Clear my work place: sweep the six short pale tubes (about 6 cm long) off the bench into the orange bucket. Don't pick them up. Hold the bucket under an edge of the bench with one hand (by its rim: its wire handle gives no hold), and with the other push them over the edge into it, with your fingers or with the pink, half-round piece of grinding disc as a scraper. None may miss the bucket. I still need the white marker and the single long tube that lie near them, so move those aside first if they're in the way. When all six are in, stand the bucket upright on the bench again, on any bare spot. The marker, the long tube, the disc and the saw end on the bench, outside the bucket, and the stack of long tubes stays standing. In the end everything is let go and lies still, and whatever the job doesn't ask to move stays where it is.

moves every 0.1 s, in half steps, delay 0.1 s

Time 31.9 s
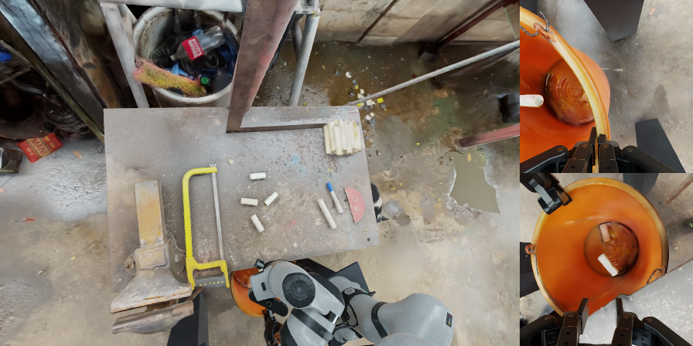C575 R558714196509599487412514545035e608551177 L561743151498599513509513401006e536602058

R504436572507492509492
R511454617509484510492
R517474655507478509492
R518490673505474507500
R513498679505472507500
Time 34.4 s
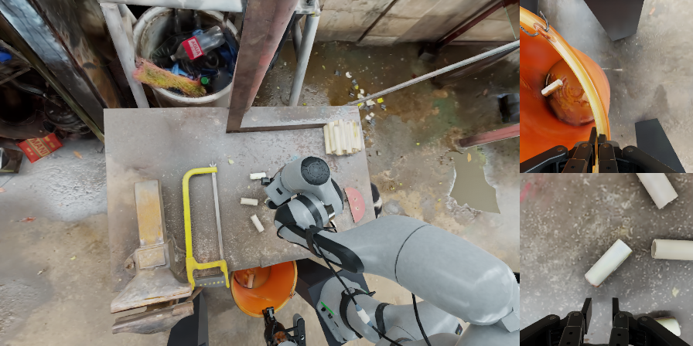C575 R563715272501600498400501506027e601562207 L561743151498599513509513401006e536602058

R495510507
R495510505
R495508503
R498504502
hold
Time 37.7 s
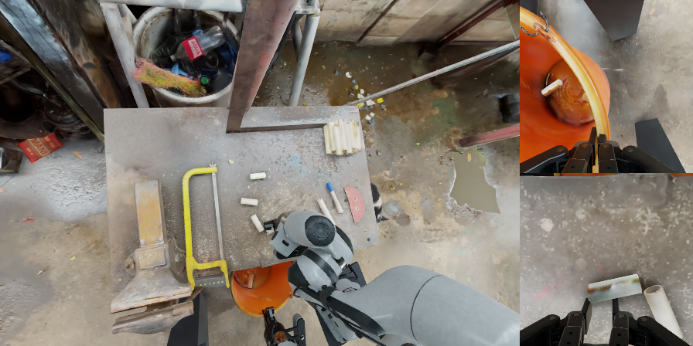C575 R565716234502600498401501485027e606554191 L561743151498599513509513401006e536602058

R502482393498496502500
R500484392496500499500
R499484394494502499500
R499484394490502496500
R504486393487502494500
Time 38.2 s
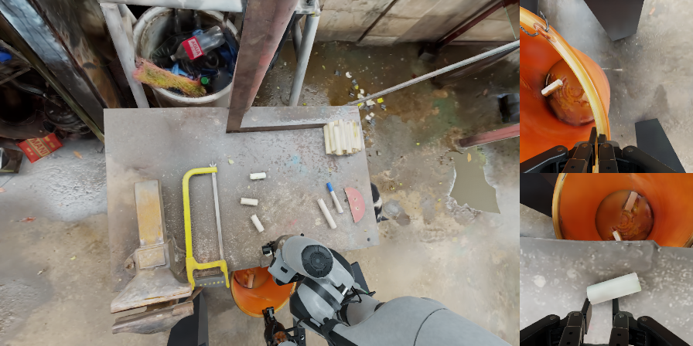C575 R564716216503600494401502483027e607552184 L561743151498599513509513401006e536602058

R504484393485500493500
R503484395483500493500
R503466407485500493500
R505450422487498494500
R503434472494506497500
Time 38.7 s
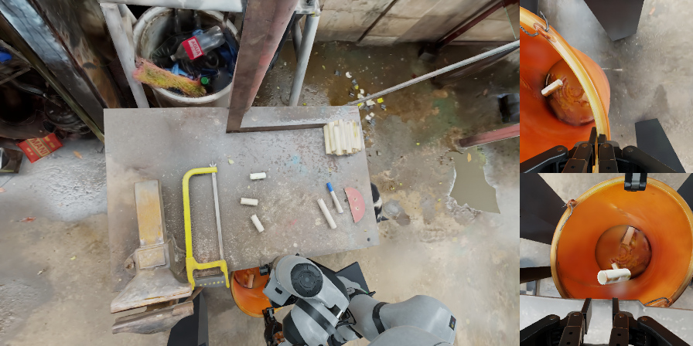C575 R564715198510598483402507482027e609551177 L561743151498599513509513401006e536602058

R498424514502516500500
R492440570510532504500
R493460614514542502500
R493480651516552503500
R492494671514558502500
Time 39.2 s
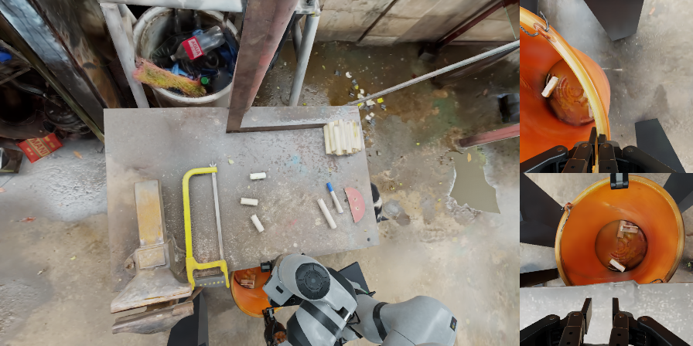C575 R563706210507599489400507502027e616549173 L561743151498599513509513401006e536602058

R484506678514562502500
R478518677512562504500
R477526660510558504500
R476528646508552503500
R479528616506540503500
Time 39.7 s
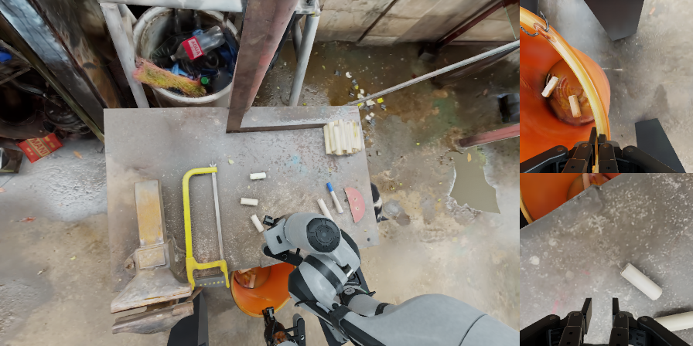C575 R561704242502600499409502541027e612551183 L561743151498599513509513401006e536602058

R483524592504532503500
R486518559502518502500
R490514533500510502500
R493510515
R496508510
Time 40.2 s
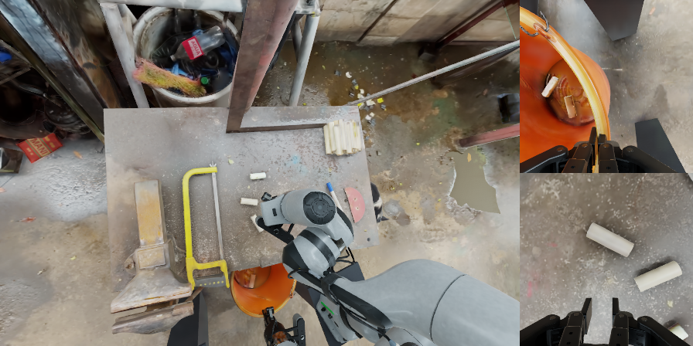C575 R559706253500600500415500552027e608554192 L561743151498599513509513401006e536602058

R497508508
R497508508
R497508506
R497508504
R496506501
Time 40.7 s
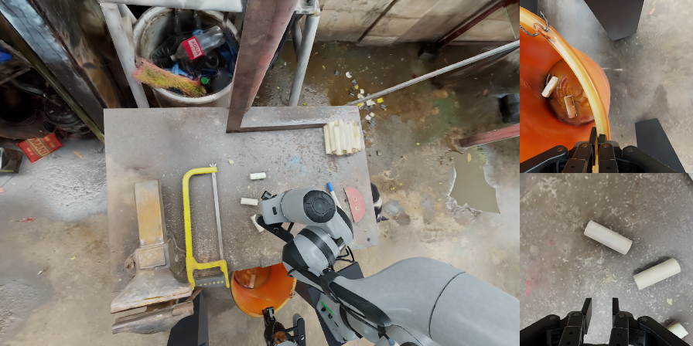C575 R560707254500600500415500553027e608554193 L561743151498599513509513401006e536602058

R496504499
R496500497
R496498497
R496498497
R496498497
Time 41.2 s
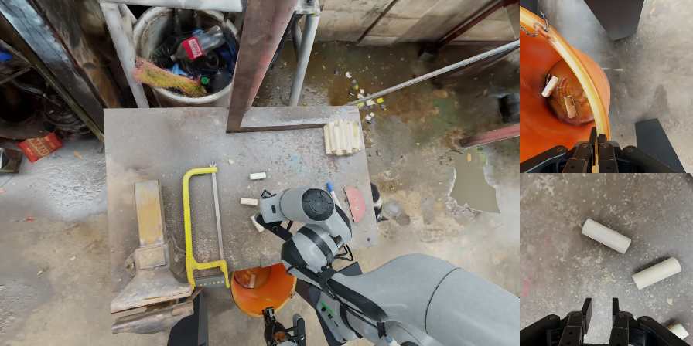C575 R559708254500600500415500553027e607554194 L561743151498599513509513401006e536602058

R498498498
hold
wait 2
R502508498
R502518498500502500500
R502534498500504500500
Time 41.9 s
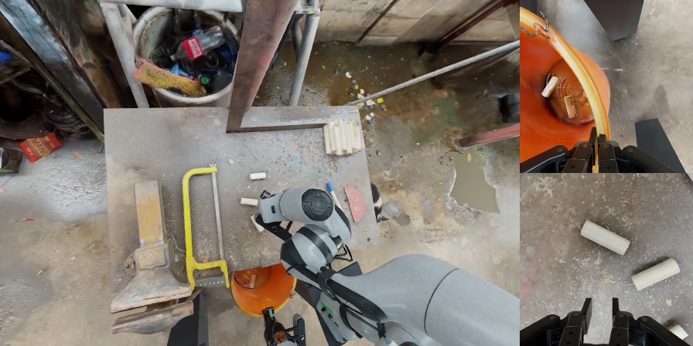C575 R559708254500600500415500553027e607555194 L561743151498599513509513401006e536602058

R502548498500508500500
R501552496500510498500
R501550496500510498500
R498536498500506498500
R498520500
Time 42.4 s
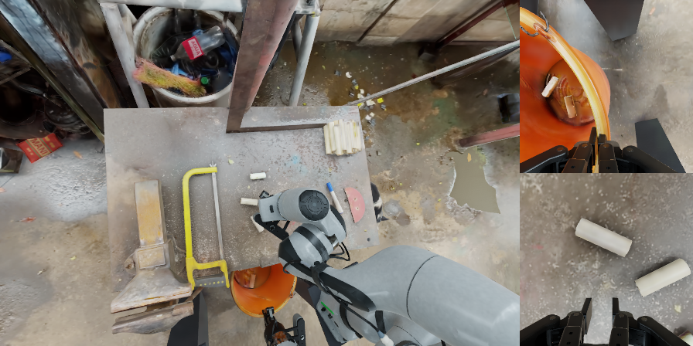C575 R559715253499600499417500556027e604557198 L561743151498599513509513401006e536602058

R499508504
R499502504
hold
hold
R491502492
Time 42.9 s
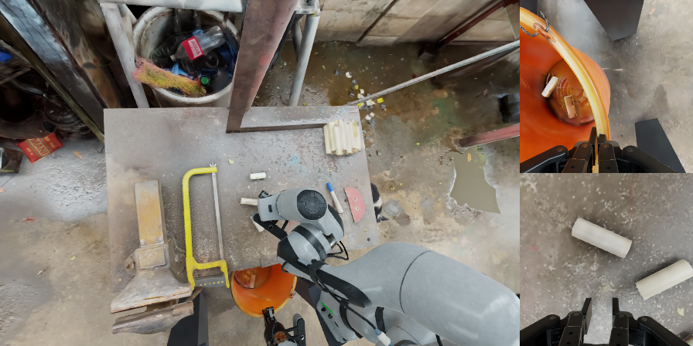C575 R559716253500600500418500557027e602558200 L561743151498599513509513401006e536602058

R484502485500504498500
R466502472
R454502462
R442502450500490500500
R435502440500480500500
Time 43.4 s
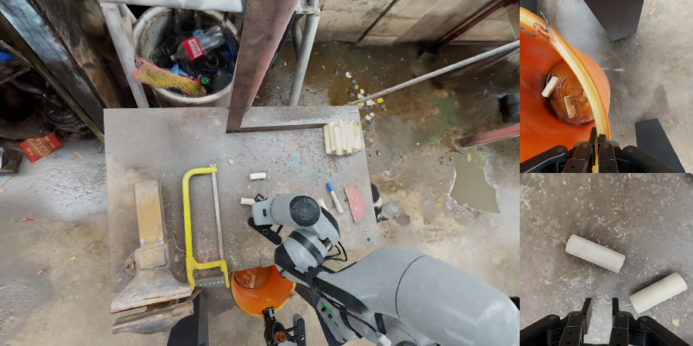C575 R553716249500600500418500558027e601558198 L561743151498599513509513401006e536602058

R443502438500466500500
R453502439498454500500
R469498442498442500500
R485496445498432500500
R501492443498430498500
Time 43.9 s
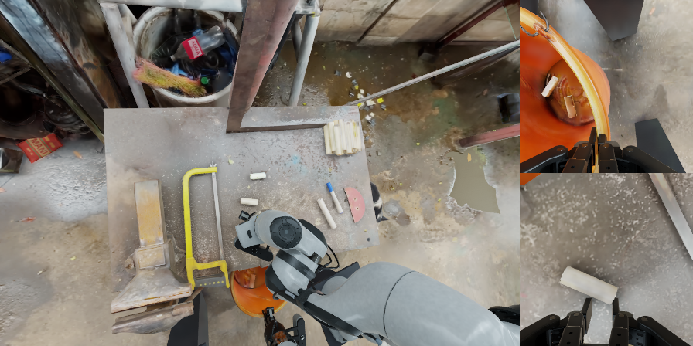C575 R543716238500600500405500532027e598558196 L561743151498599513509513401006e536602058

R514488440498430498500
R528486430498438500500
R539482423498446500500
R551478415498464500500
R557476412500480500500
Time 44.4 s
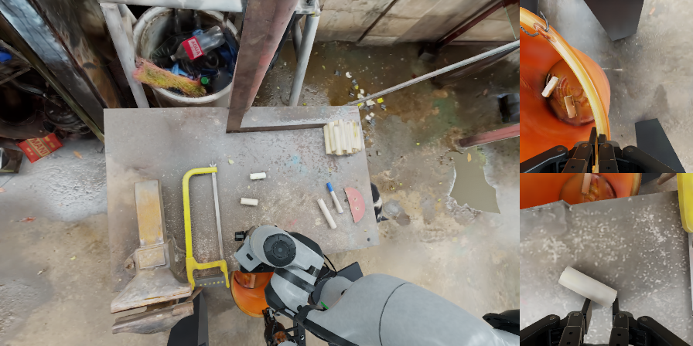C575 R543717225502600497400501497027e598557193 L561743151498599513509513401006e536602058

R562474411500496500500
R562474411500508500500
R560474409500514500500
R554476408500518498500
R550478405501516496500
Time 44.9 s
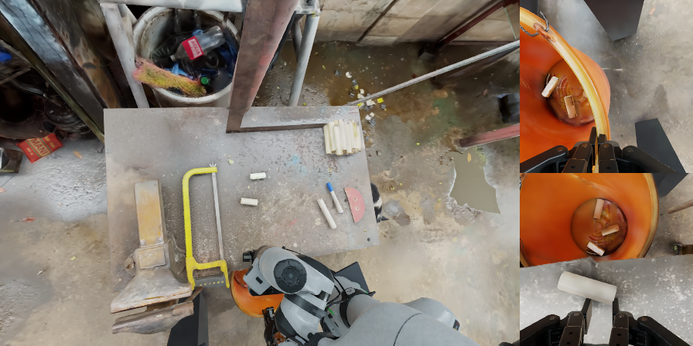C575 R550717208503600494400503500027e602554185 L561743151498599513509513401006e536602058

R546480406499516496500
R540458428499510496500
R535434449501506496500
R520424503504500499508
R506422548506494503508
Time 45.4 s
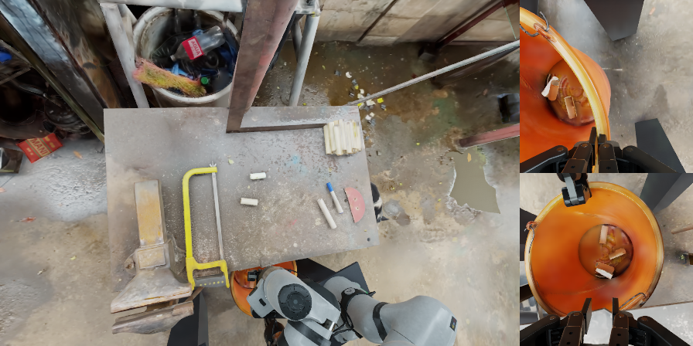C575 R553712195505599490400506507027e607551176 L561743151498599513509513401006e536602058

R494442598507490505508
R481464635506486503500
R471482661504484503500
R461494672500484500500
R453508673498484500500
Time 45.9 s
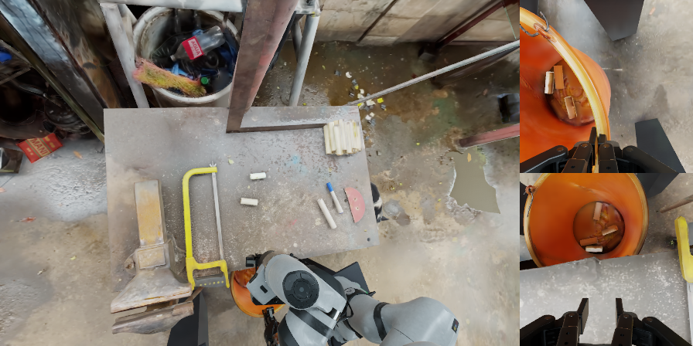C575 R548703218501600498400501501035e611551176 L561743151498599513509513401006e536602058

R445516671498482500500
R443520669498482500500
R443520669498480498500
R444516663498480498500
R445512661498482500500
